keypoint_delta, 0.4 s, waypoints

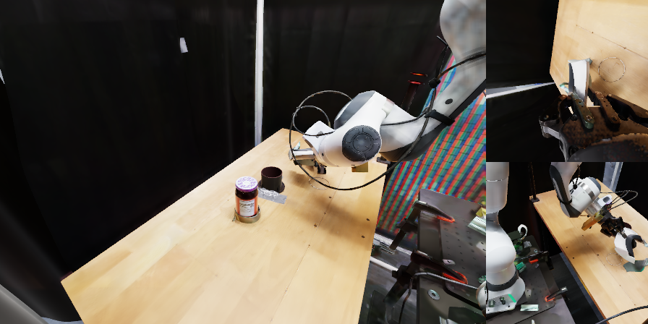R 260 355 629, 10 54 84, -5 84 -54, 33. Camera 486, -1 52 86, 100 1 0

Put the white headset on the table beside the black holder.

R486554531491522487494467523
